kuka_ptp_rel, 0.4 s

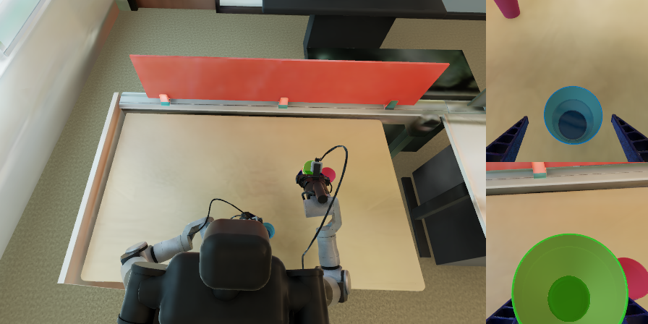R joints -14 -29 -6 -113 -20 65 -77, 510 -336 196, 82 -3 -57, -4 -100 0, 76. L joints -25 29 -55 -113 35 43 100, 263 -127 109, 22 -79 -57, -97 -26 -1, 94. Camera -24 -37 1357, 44 0 -90, 3 -100 1

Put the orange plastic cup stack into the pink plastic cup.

R: PTP_REL {A1 -1.43, A2 -4.04, A3 -3.02, A4 6.62, A5 -6.52, A6 -3.59, A7 -3.94}
R: GRIP(69.5)
L: PTP_REL {A1 -0.03, A2 0.01, A3 0.05, A4 -0.01, A5 0.06, A6 -0.01, A7 0.05}
L: GRIP(94.6)
